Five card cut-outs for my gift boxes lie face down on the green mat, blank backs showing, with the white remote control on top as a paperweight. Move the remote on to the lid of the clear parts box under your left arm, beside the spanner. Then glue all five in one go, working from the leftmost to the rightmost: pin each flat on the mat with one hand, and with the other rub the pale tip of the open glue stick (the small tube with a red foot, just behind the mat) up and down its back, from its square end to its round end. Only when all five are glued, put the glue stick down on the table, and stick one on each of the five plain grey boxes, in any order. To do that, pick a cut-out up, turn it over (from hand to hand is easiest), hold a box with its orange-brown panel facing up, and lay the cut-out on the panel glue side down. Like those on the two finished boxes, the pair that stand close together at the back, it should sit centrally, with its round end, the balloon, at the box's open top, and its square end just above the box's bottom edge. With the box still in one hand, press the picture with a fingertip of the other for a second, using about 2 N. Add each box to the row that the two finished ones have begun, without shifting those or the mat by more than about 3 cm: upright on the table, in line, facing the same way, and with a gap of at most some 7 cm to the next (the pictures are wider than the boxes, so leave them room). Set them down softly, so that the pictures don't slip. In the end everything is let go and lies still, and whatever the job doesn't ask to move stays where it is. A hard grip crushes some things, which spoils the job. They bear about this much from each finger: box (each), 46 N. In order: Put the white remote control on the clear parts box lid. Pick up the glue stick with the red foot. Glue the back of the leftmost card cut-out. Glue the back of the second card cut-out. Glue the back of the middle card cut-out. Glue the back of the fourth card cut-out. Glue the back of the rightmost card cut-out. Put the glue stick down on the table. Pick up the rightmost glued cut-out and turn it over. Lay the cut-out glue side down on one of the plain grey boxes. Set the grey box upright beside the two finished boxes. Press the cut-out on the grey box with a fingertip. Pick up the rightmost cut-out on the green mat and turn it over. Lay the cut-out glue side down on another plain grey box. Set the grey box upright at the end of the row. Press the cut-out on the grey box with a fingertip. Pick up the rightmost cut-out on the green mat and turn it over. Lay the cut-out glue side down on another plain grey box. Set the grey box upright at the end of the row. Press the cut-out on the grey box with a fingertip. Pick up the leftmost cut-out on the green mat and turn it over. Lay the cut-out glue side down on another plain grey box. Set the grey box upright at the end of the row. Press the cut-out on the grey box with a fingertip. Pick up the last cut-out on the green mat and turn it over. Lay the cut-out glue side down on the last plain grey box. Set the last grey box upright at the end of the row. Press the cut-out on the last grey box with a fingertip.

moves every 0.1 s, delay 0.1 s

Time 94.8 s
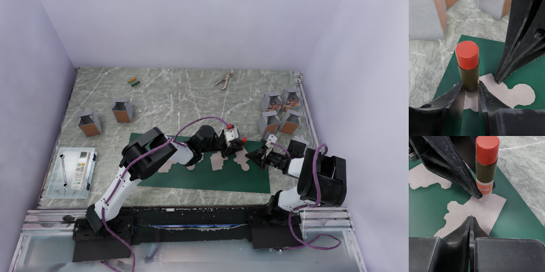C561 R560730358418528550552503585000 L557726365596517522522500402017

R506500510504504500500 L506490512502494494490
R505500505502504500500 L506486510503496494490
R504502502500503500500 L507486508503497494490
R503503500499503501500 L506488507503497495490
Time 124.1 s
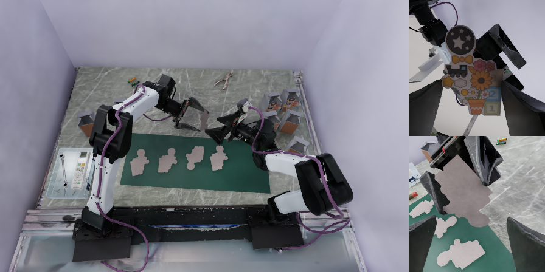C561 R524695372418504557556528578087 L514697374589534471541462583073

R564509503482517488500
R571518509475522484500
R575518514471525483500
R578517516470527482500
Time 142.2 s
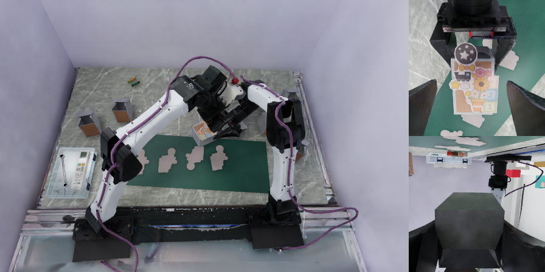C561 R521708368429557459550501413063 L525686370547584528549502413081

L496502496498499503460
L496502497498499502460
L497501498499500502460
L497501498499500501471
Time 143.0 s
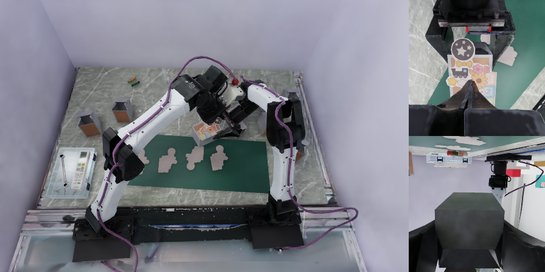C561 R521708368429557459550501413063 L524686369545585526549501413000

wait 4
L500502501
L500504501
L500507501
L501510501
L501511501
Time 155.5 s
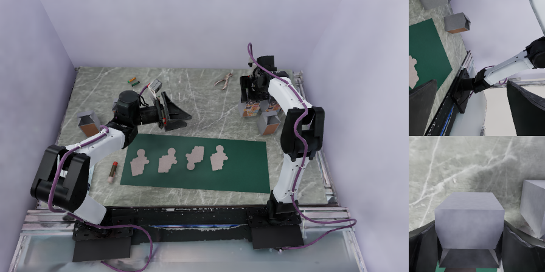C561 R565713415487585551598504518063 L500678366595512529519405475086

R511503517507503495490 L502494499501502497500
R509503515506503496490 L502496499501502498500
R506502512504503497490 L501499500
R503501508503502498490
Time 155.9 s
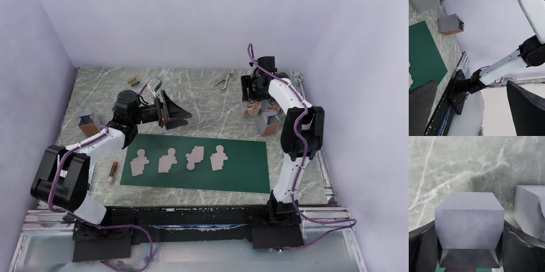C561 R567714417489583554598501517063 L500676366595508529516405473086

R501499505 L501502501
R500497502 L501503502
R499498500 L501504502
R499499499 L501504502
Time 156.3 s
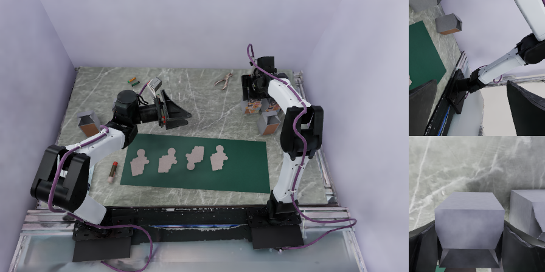C561 R568714420492582557599498516063 L500675365596507528515405472086

R499499499 L501503502
R498499499 L500502501
R499499499
R499499499
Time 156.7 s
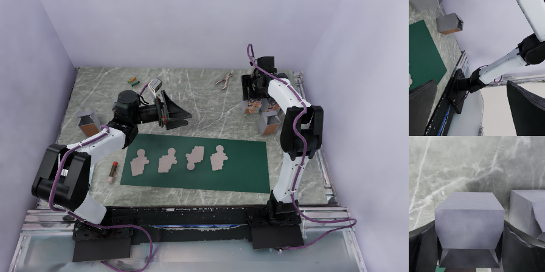C561 R568714420492582556599498516063 L500676366596508528516405473086

R499499499
R499499499
R499499499
R499499499
R499499499
R499499499
R499499499
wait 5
R500502502
R500505503
R500511504
R501515506
R501518507
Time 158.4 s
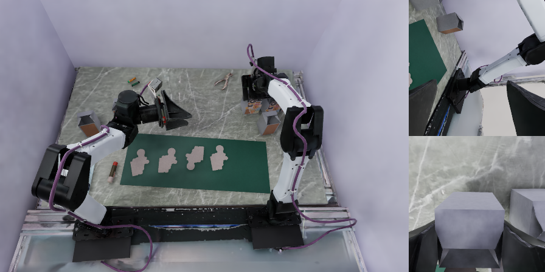C561 R568714419492582556599498516063 L500677365596508528516405474086

R501520505
R501521503
R502519503
R502519504
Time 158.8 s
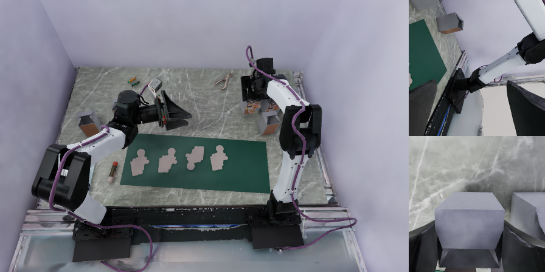C561 R568717420492582556599498516063 L500677365596508528516405474086

R502517504501500500490
R502517502
R502516502
R502513502
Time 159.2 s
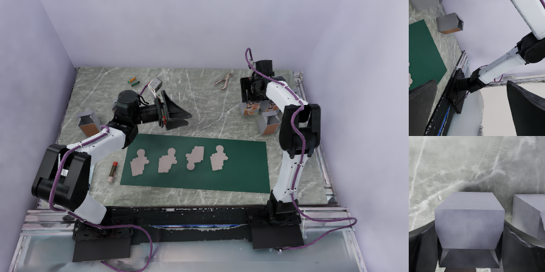C561 R568720421492582557599498516063 L500676366596508528516405473086

R502511503
R502511502
R502511501
R502511501
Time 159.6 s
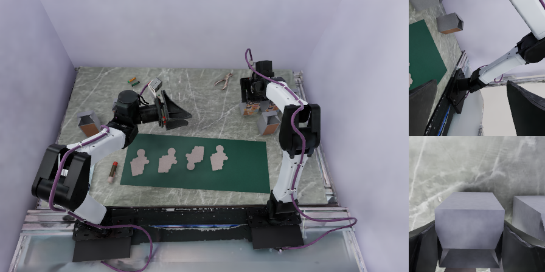C561 R568720421492581558599498516063 L500676366596508528516405473086

R502511501
R502510500
R502507500
R501502500
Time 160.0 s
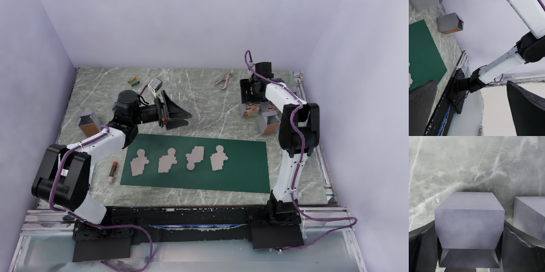C561 R568722421492582557599498515063 L500676366596508528516405473086

hold
hold
hold
R500501499500500500525
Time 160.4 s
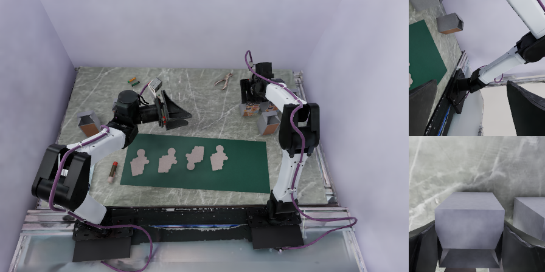C561 R568722421492582557599499515063 L500676366596508528516405473086

R500501499500500500525
R500500499500500500521
R500497501
R500496502
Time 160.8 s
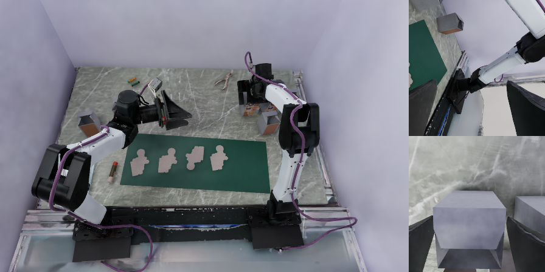C561 R568723421492582557599499515087 L500676366596508528516405473086

R500496502
R500496502
R500497502
R500497502
R500497502
R500497501
R500493499
R501489496
R501481491
R502473485
R503463477
R504455471
R504456465
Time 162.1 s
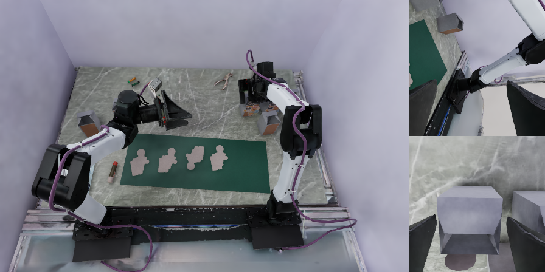C561 R569718419492581558599498515087 L500676366596508528516405473086

R504463460497501500500
R497473453493504501500
R491479448490507501500
R478489438486513502500
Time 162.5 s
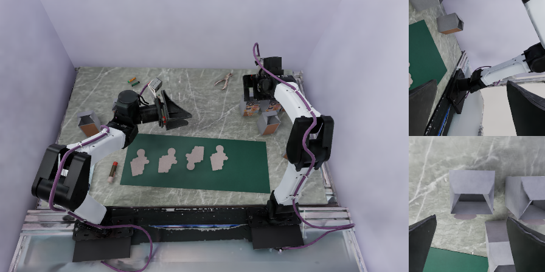C561 R570704411492580560599499514087 L500676366596508528516405473086

R468494431483518503500
R458506424480523504500
R457514421478527504500
R461526421477530503500
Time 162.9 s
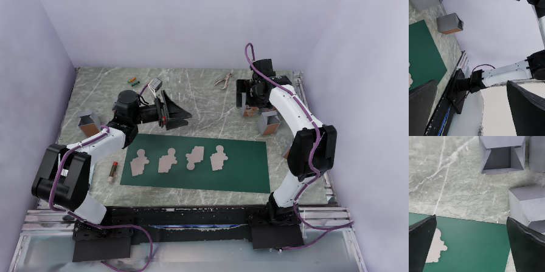C561 R558701395495586550600504504087 L500676366596508528516405473086

R464532422477532502500
R467538425479532501500
R469541429480532500500
R472545436483530500500
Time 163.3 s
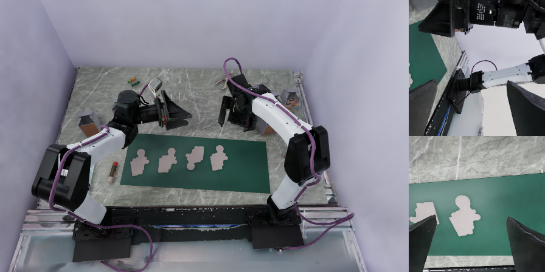C561 R543710374500595531598506481087 L500676366596508528516405473086

R475548443485529499500
R482549455487524499500
R485548466490520499500
R491538479493515499500
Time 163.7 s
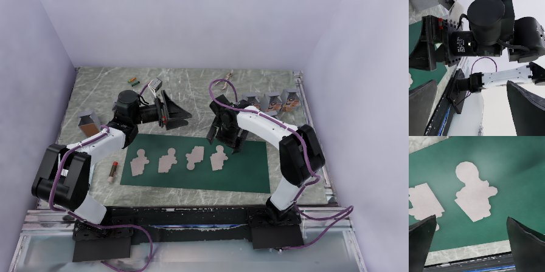C561 R534723359505598517592503460087 L500676366596508528516405473086

R494529486496510499500
R497518490497506499500
R500512490497504498500
R503509488496503498500
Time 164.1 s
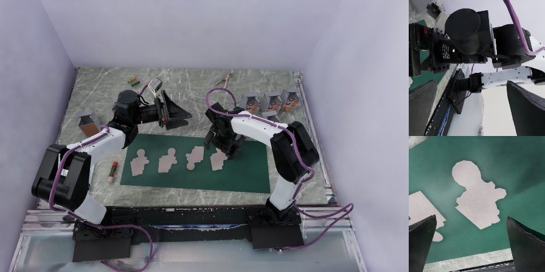C561 R532730357505599515588503452087 L500676366596508528516405473086

R504509487496502497500
R505509486496502497500
R506509486496501496500
R505507487496501496500
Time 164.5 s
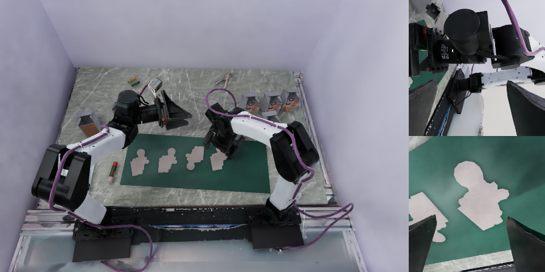C561 R531730357504599515587504451087 L500676366596508528516405473086

R504504492497501497500
R504502495498501498500
R504501497
R504500498
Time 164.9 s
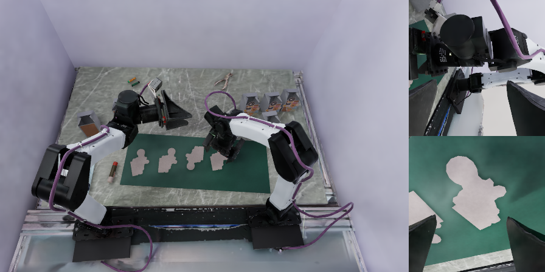C561 R531732355506599513586502450087 L500676366596508528516405473086

R503500499
hold
hold
hold
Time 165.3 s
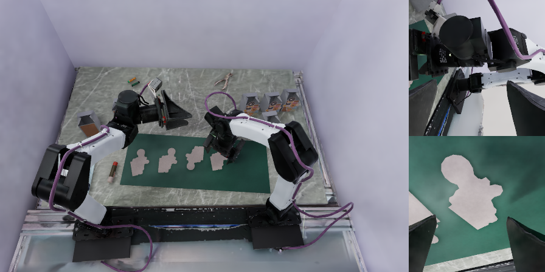C561 R532732354507599512586500450087 L500676366596508528516405473086

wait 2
R500503501
R500507501
R501511501
R500512502500500499500
R499512504
R498512505
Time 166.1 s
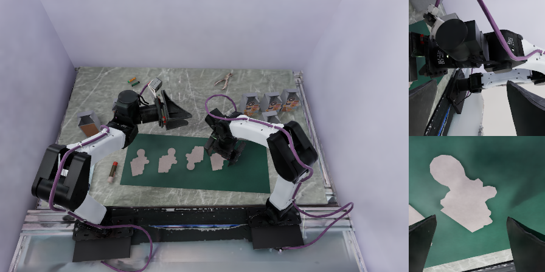C561 R533734353508599510586498450087 L500676366596508528516405473086

R498509505
R499509504
R499509503502499499500
R499507504
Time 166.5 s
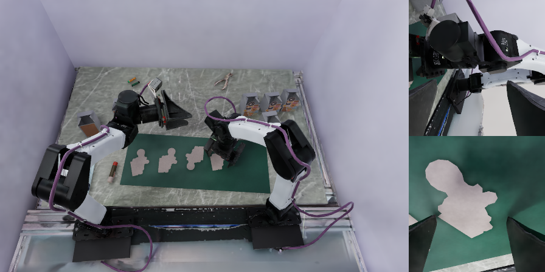C561 R534737352508599510586497450087 L500676366596508528516405473086

R499505504
R499504505
R499504505
R499504505
R499504505
R499504505
R499504505
R499504505502500500474
R499504505501500500474
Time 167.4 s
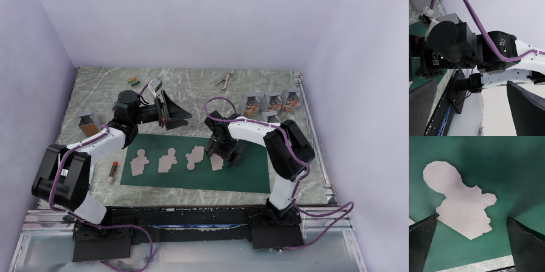C561 R534737352509599510586497450083 L500676366596508528516405473086

R500504504501500499481
R500504503501500499493
R500504502501500499493
R500504503501500499493
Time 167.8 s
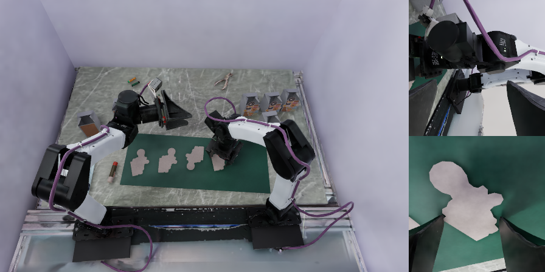C561 R533737353508599510586498450068 L500676366596508528516405473086

R500504503
R500504503
R500504503
R500504503
R500504503
R500504503
R500504503
R500504503
R500504503
R500504503
R500499503
R500494503
R499483504
R499472505501500500490
R497457508503501507490
R497445509503502513490
R497432510504504525490
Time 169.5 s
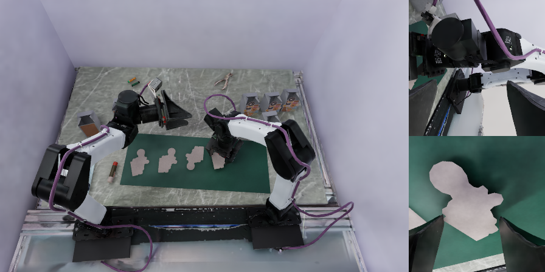C561 R533734354509599511586498449068 L500676366596508528516405473086

R496423513505505536490
R494419514505505546490 L508499501498500496500
R492419511505504552490 L515497501495500493500
R489421508505502556490 L530496502490500486500
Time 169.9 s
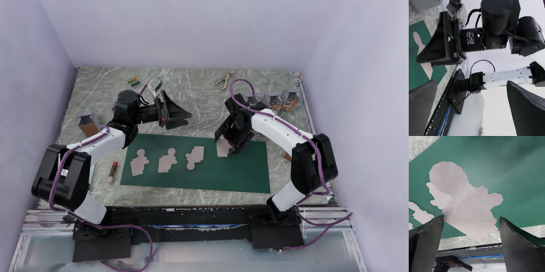C561 R536715359482597517577525441068 L501675366596507528515405473086

R487422507506501558490 L543499503485501481500
R484418508508500560490 L553501505481501478500
R484412510510500561490 L555496507480499476500
R484412509511500559490 L546487510485498479500
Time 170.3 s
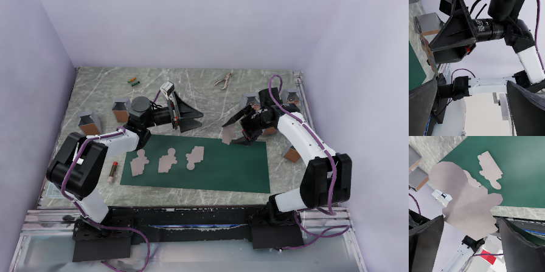C561 R538698364442578525549558435068 L513676365597496525500401484086

R487412508512500556490 L537481511490497482500
R489421504511499547490 L522484512494496488500
R492429502511497538490 L514491511495496492500
R494443499511495526490 L508500508495497496500
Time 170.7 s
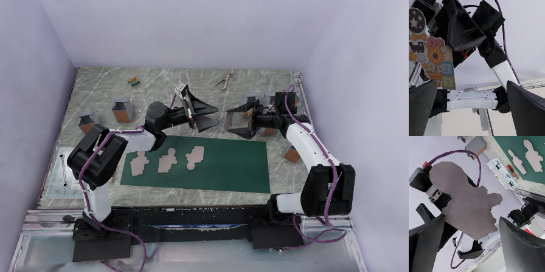C561 R535683368417544535512575435068 L524671367595484526485401492086

R496456496510494517490 L506506506495498498500
R497466493509494511490 L505510504496499500500
R498473491508495508490 L505511503496500500500
R499477490507495506490 L505511503496500500500
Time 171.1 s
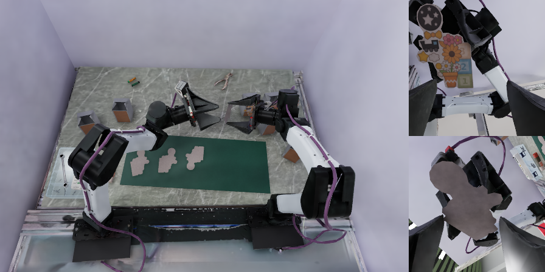C561 R534676370412531537501578437068 L525670368594482528483402492086

R499479490507495506490 L504510502497500500500
R499481491506495505490 L503505501
R499487493504496503490
R499495496502497502490 L500498499
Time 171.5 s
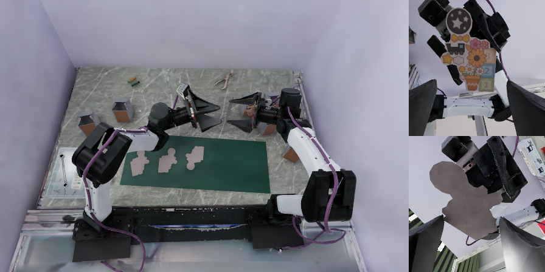C561 R534671369410525536499581441068 L526673369594483529483401496086

R500499498
hold
R501502501
R500502501
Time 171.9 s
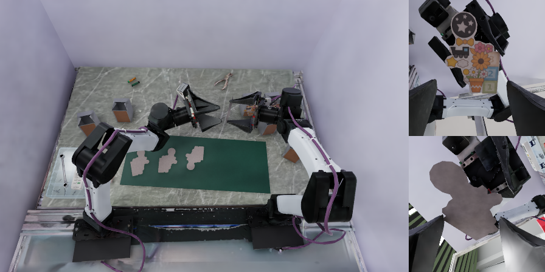C561 R534670368409523534499582442068 L526672369594482529483402495086

R500502501
R500502501
R500502501
R500502501
R500502501
R500502501
R500502501
R500502501
R500502501
R500502501
R500502501
R500502501
R500502501 L504499501
L508498503501500501500
L512497504
L514498507
L513503508501499502500
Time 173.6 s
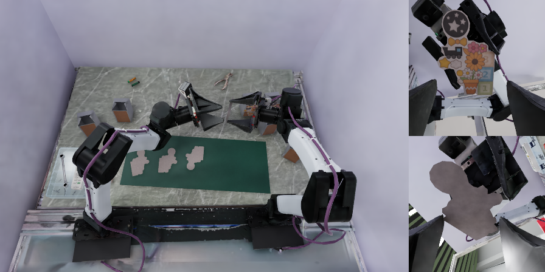C561 R534670368409524535499582442068 L528670368594481527482402493086

L511508509500499503500
L509508509499498503500
L509507509499498503500
L509505508499498502500
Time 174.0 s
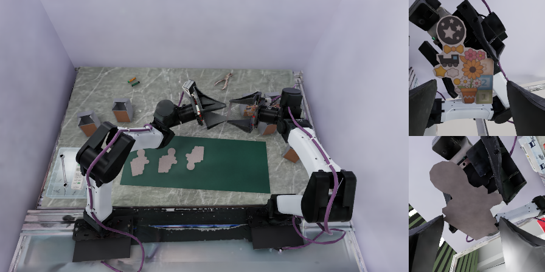C561 R534670368409524534499581442068 L531669369594481527482402492086

L509506507
L508507507499499502500
L507506506
R499499498 L506506505
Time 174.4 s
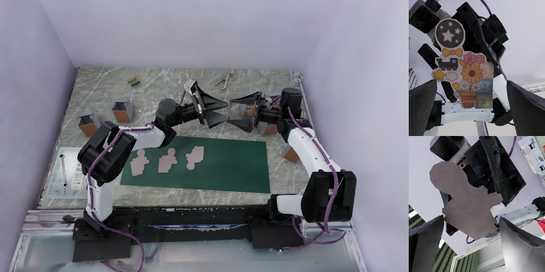C561 R534670369410524535499581442068 L532669370594481527482402492086

R499499498 L505505504
R500499498 L505505504
R499499498 L504505504
R499499498 L503503503
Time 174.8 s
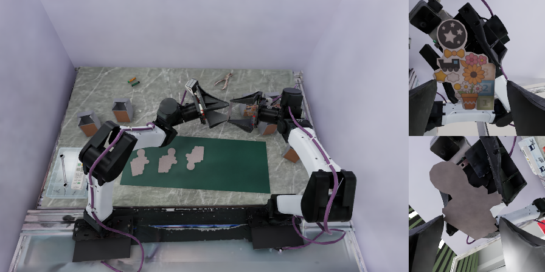C561 R535671369410524536499582442068 L533670371595482527483402493086

R499499497 L501502502
R499499498 L498501501
L497500502
L497500501
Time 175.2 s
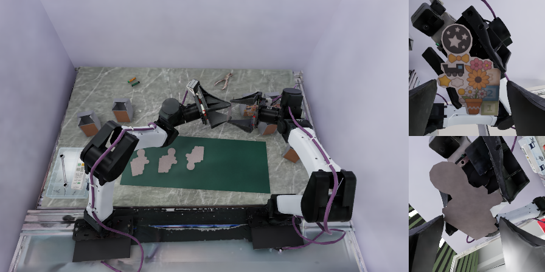C561 R535670368409524535499581442068 L535671371594483528484402493086

L497500501
L498500500
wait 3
L499500499500500500480
L499500499500500500480
L499500499500500500485
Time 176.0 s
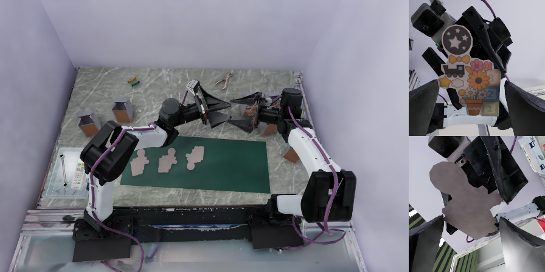C561 R534670368409524535499582442068 L535671371595483528484401493077

L499497499500500499494
L499497499500500499494
L499497499500500499494
L499497499500500499504
L499498499
L499498499
L499498499
L499497499
L499497499
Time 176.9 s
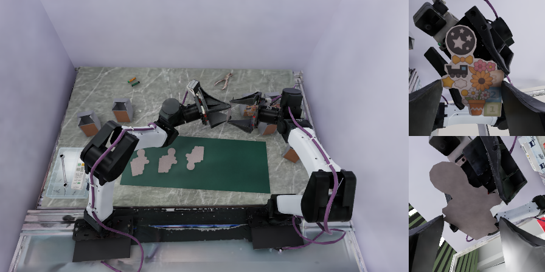C561 R534670368409523534499582442068 L535671371595483528485401494073

L499497499
L499497499
L500497500
R501500502 L500497500
L500497500
L500497500
L500497500
L500497500
L500497500
L500497500
L500498500
L500498500
L500498500
L500498500
L500498500
L500498500
L500498500
L500498500
L500498500
L500498500
L500498500
R500500500500500500519 L500498500
R500500500500500500519 L500498500
R500500500500500500517
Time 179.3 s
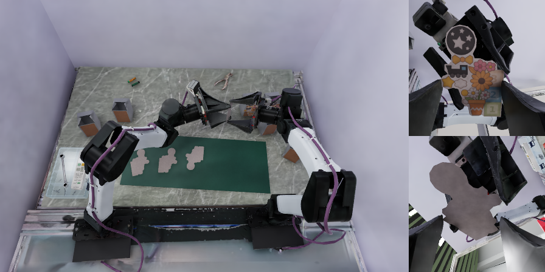C561 R534671368409524535499581442078 L535671371594483528484402493073

R500498498
R499498497 L501504501
R499498497 L501505501
R499498497 L501505501
R500498498 L501505501
R500498498 L501505501
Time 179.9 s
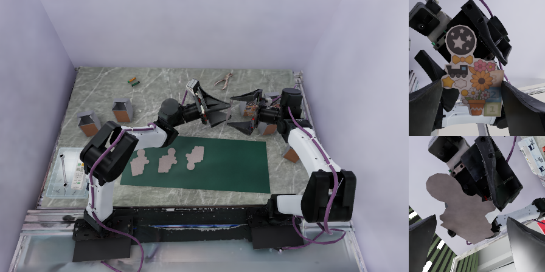C561 R534671369410525536499581442087 L534669371594481528483402492073

R499498497 L501505501
R499498497 L501504501
R503498496 L500502501
R508497496
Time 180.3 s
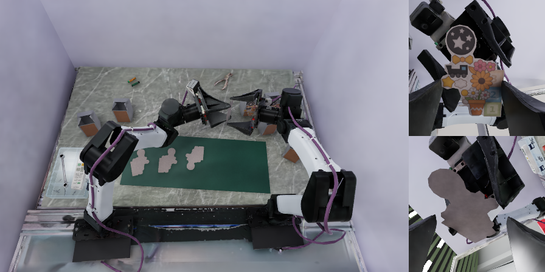C561 R534671369410524535499581442087 L535670371594482528484402493073

R516496492
R525494490501500498500
R535495487503500493500
R540497485504499487500
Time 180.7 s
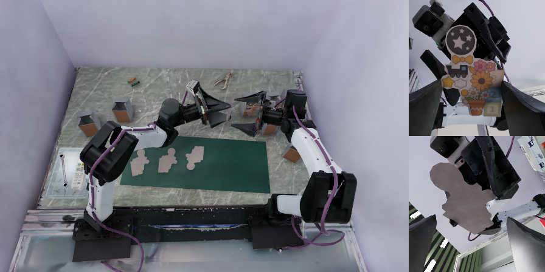C561 R538671368410524535498580440087 L535671371594483528484402494073

R546509482504498477500
R549523480501498469500
R554539478499498459500
R557548476498498452500
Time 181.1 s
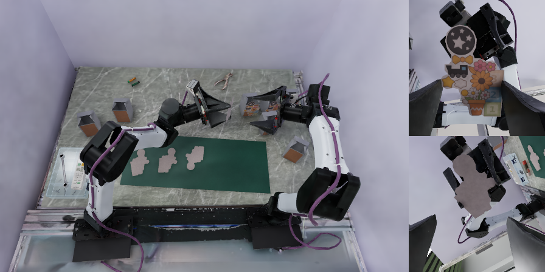C561 R554668367418539542513584447087 L535670371594483528484402494073

R560550475499498447500
R564550477499498444500
R568549479499499443500
R572543481501499442500
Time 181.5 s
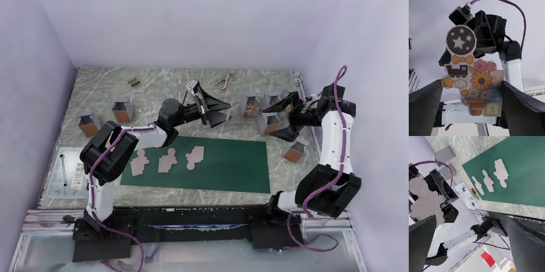C561 R571680363443570543547571448087 L535670371594483528484402493073

R575538483503500441500
R578539485503501441500
R578541489502502443500
R578539493502503446500
